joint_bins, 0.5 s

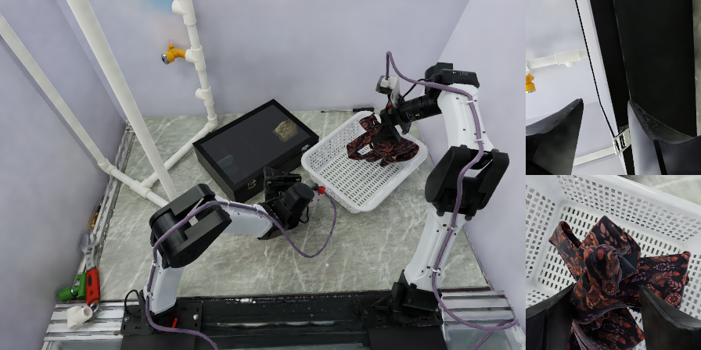R joints -13 123 123 -77 -45 -67, 455 -310 199, 32 65 -69, 88 -48 -4, 59. L joints -57 116 61 24 -55 66, 373 18 108, 95 4 -30, -30 2 -95, 44. Camera -141 32 851, 57 0 -82, -2 -100 -2

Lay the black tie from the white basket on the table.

128 128 136 121 127 128 55 125 129 129 127 124 126 124
